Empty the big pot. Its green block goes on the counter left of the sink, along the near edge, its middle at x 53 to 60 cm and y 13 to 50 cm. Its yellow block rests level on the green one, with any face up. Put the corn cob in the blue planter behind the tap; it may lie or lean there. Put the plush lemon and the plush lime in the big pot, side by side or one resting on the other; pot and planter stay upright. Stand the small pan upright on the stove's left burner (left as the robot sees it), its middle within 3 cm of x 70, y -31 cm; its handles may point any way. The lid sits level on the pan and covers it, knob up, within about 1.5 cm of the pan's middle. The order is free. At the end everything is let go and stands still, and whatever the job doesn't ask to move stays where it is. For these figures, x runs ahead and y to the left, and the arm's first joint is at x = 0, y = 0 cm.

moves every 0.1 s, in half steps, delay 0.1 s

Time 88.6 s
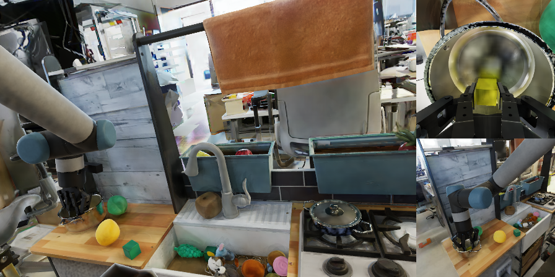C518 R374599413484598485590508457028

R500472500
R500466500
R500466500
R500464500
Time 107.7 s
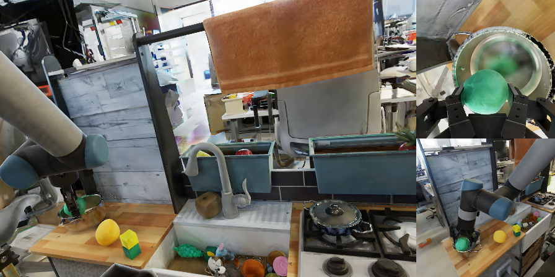C518 R372592420479595525545532417055

hold
R500500500500500500516
R500500500500500500516
R500500500500500500516
R500498500500500500511
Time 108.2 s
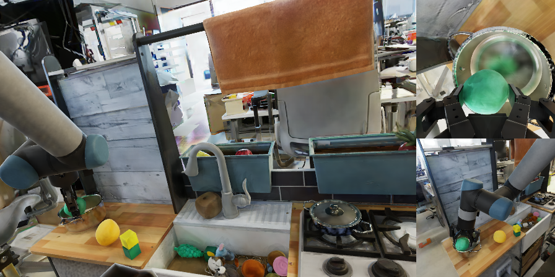C518 R372592420479595525545532417065

R500490500
R500480500
R500468500
R500462500
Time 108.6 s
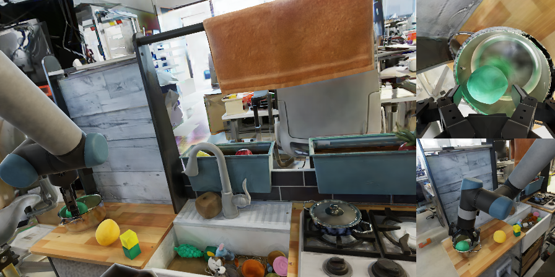C518 R372590420479595525545532416070

R499460502
R499460502
R499460502
R500458500
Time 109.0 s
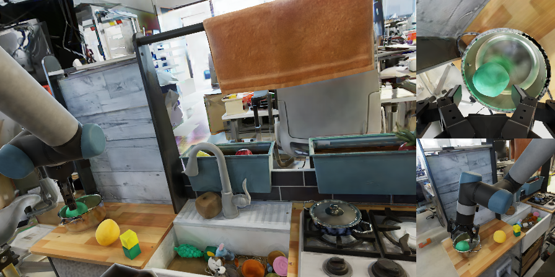C518 R372585420479595524545532416070

R500470500
R499482502
R499492502
R499492502
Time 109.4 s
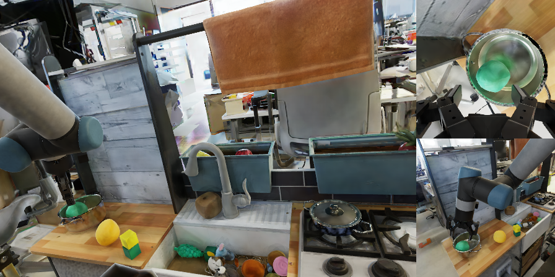C518 R372581420479595525545532416070

R500492500
R500492500
R500494500
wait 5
R525504485498498496500
R588512446491496489500
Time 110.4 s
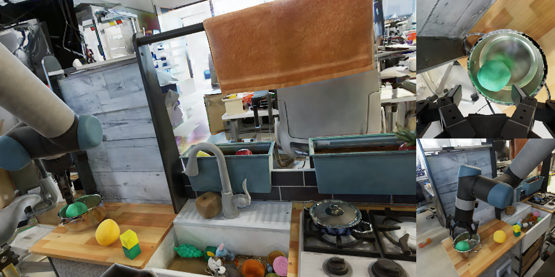C518 R373580420479595525545532417070

R658518392482494480500
R692520352475494476500
R676516344476492479500
R620510383481494485500
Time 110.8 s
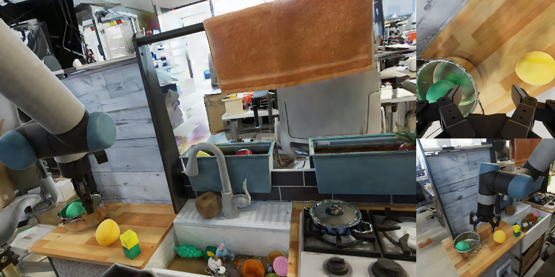C518 R399583399490599513551516416070

R557504442490496493500
R513500487
hold
hold
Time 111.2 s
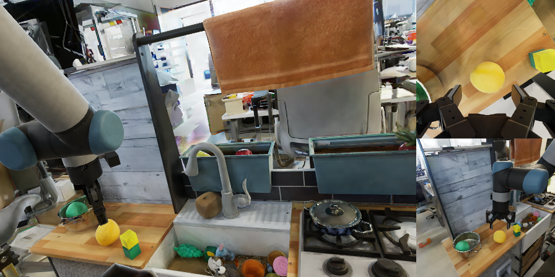C518 R410584388494600506554508416070

hold
R502510504497506498514
R502522504493512496514
R501522503493510496514
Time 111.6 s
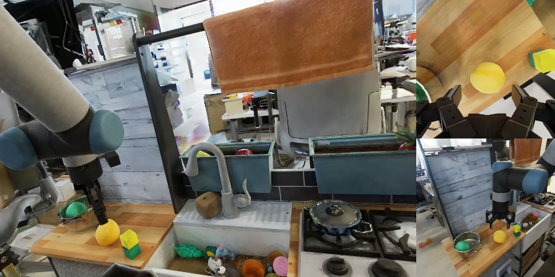C518 R410585389495600505552507415077

R500522500497506498500
R500522500497504498500
R500526500
R497526501
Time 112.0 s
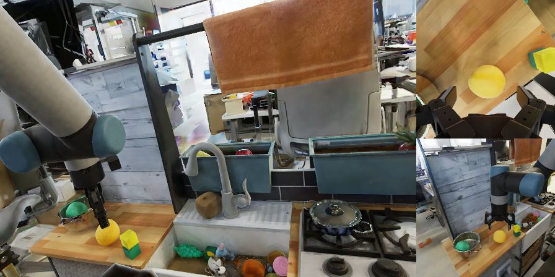C518 R410588389497600503548504412084

R498526499
R498524499
R498520499
R500520500
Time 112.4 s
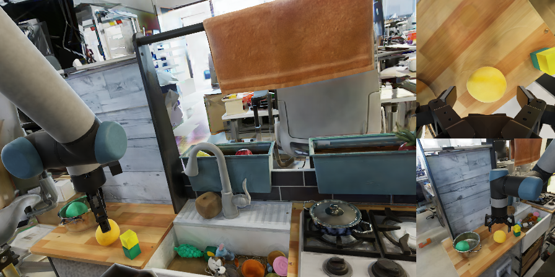C518 R410591389497600503548503412084

R499520502
R499518502
R498516499
R498516499
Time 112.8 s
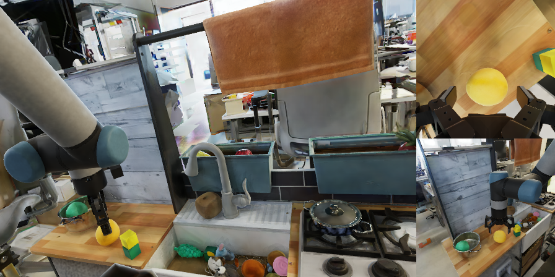C518 R410593389497600503548503412084

R498516499
R498514499
R498514499
R498514499
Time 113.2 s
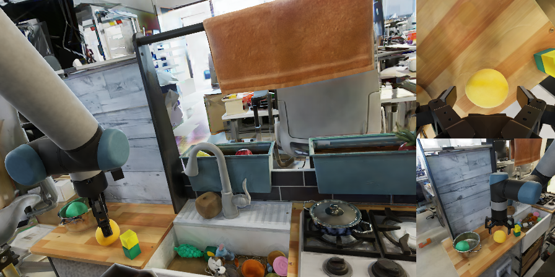C518 R410595389497600503548503412084

R498514499
R498512499
R498512499
R498512499
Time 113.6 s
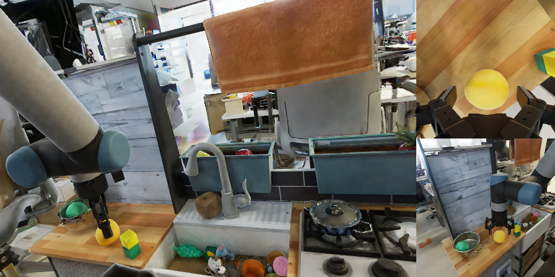C518 R410596389497600503548503412084

R500512500
R500514500
R498514499
R498514499
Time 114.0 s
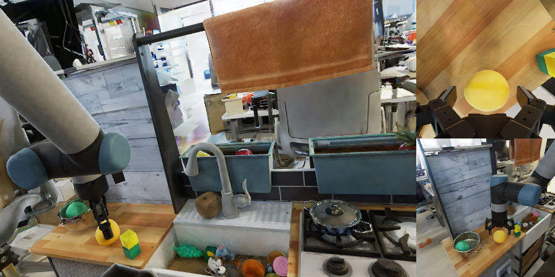C518 R410597389497600502548503412084

R500512500
R498512499
R498510499
R498508499
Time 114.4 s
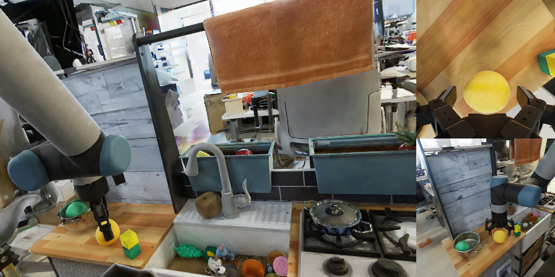C518 R410598389497600503548503412084

R498508499
R498506499
R500504500
hold
hold
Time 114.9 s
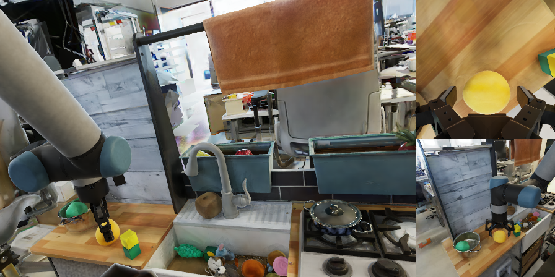C518 R410599389497600502548503412084

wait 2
R500500500500502500460
R500500500500502500460
R500500500500500500460
R500500500500500500460
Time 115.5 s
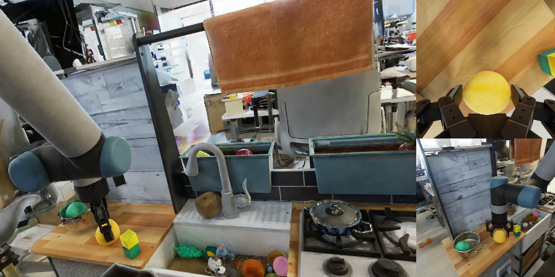C518 R410599389497600502547503412061

R500500500500500500460
R500500500500500500460
R500496500500500500460
R500492500
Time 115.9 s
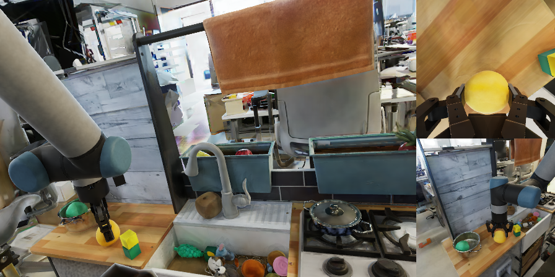C518 R410599389497600502547503412054

R500480500
R500470500
R500464500
R500464500
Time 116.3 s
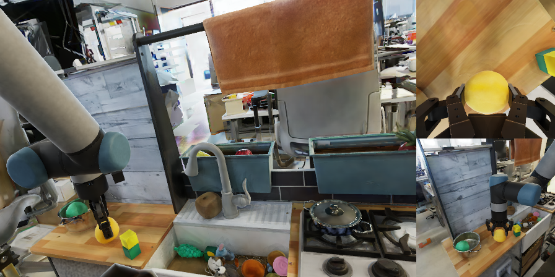C518 R410596389497600502547503412054

R500464500
R501462498
R501462498
R501462498
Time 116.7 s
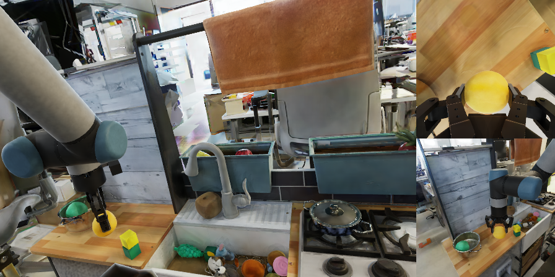C518 R410590389497600502547503412054

R500474500
R500486500
R501494498
R501494498
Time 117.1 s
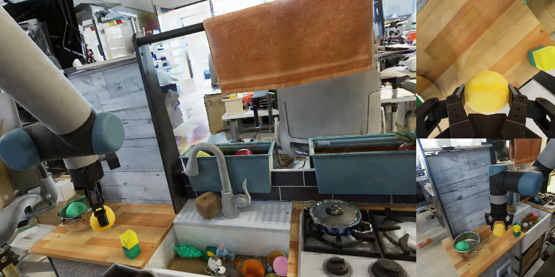C518 R410587389497600502547503412054

R500494500
R500496500
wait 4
R498498506500502500490
R488496521498510499490
R475492544497520498490
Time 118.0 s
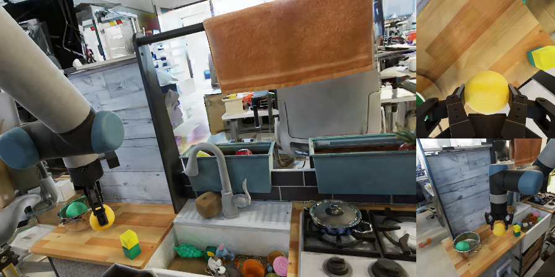C518 R410586390498600502546503411054

R458490561495528497490
R446486572493534496490
R434484576495540494490
R427480576493542493490
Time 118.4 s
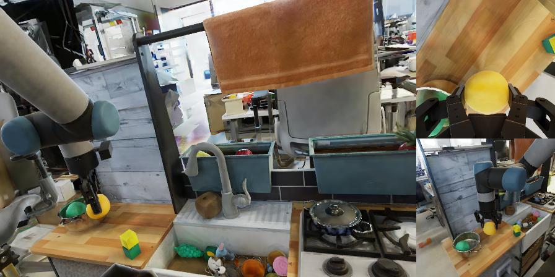C518 R403582401500600500529500404054

R423480571496542492490
R424480562496540492490
R433482549497534493490
R445486535496526495490
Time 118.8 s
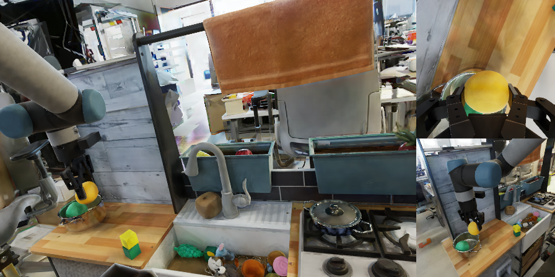C518 R389577414505600497503497400054

R465496520498516496490
R481504506498508499490
R493510500
R497510498
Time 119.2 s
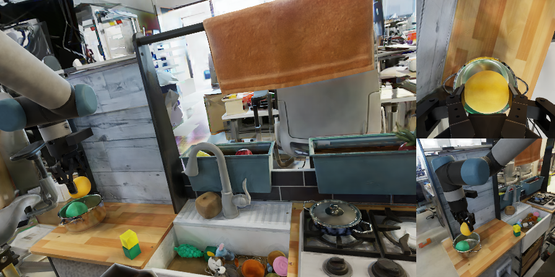C518 R384575418506600496493497400054

R498510499
R499508497
R499508497
R499506497
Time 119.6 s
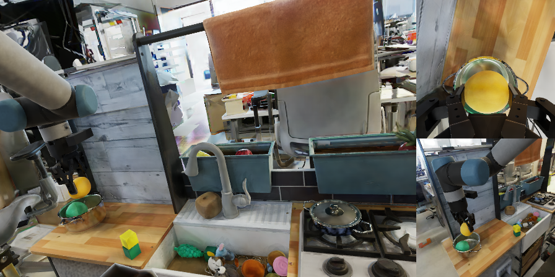C518 R383575418506600496493496400054

R498504499
hold
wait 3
R500512500
R500522500
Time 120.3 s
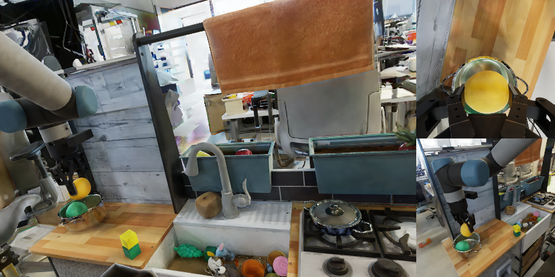C518 R383576418506600495493496400054

R500530500
R500528500
R500520500
R500518500
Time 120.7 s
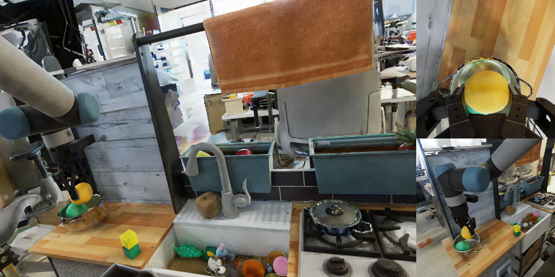C518 R383580418506600495493496400054

R500518500
R500518500
R500516500
R500516500
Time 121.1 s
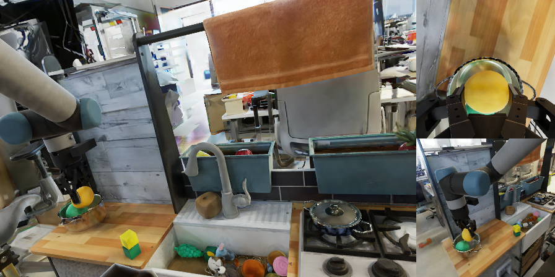C518 R383583418506600495493496400054

R500518500
R500516500
R500512500
R500510500
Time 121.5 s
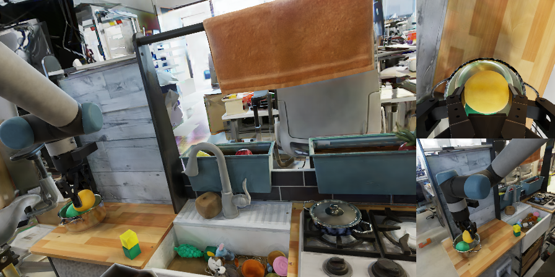C518 R383586418506600495493496400054

R500510500
R500512500
R500510500
R500510500
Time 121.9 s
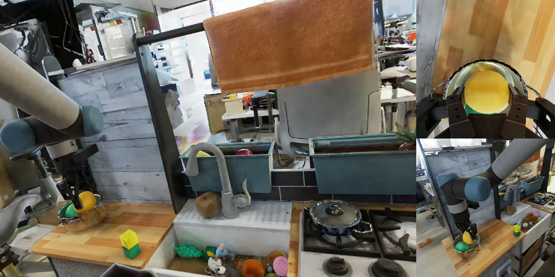C518 R383588418506600495493496400054

R500506500
R500506500
R499504502
R500506500
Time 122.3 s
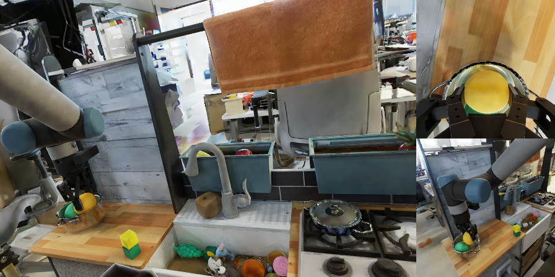C518 R383589418506600495493496400054

R500506500
R500506500
R502508501
R501506503
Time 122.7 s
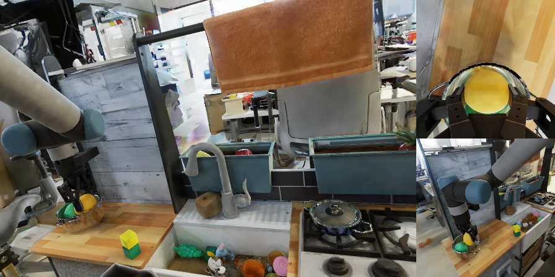C518 R383590418506600495493496400054

R501506503
R501504503
R502506501
R502504501
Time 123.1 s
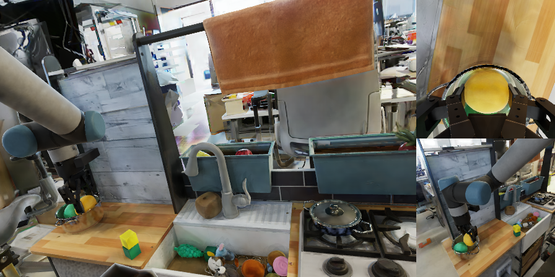C518 R383591418506600495493496400054

hold
hold
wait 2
R500500500500500500516
R500500500500500500516
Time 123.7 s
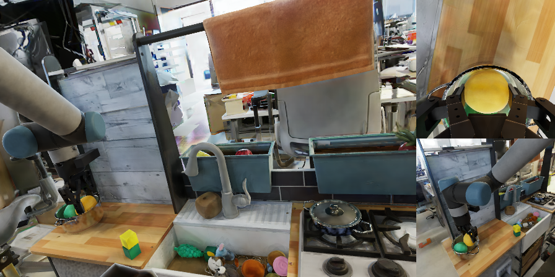C518 R383592418506600495493496400054

R500498500500500500516
R500498500500500500512
R500488500
R500478500
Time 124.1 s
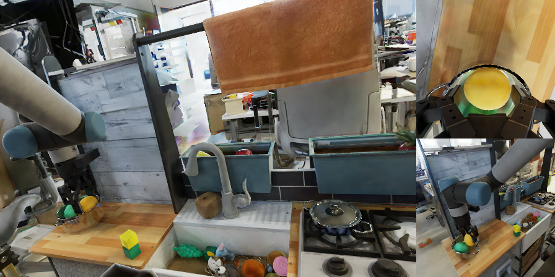C518 R383592418506600495493496400070

R500468500
R502462501
R501460503
R501458503
